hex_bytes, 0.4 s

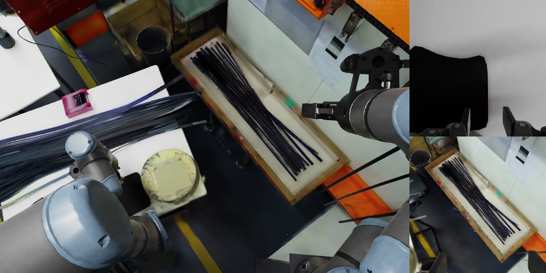R 248 559 274, 1 88 47, 100 2 -5, 88. L -349 997 250, 0 100 0, -40 0 92, 40. Camera 1072, -4 93 36, 100 4 0

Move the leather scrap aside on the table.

80080080080080080000082F7FA8F17F880180148C
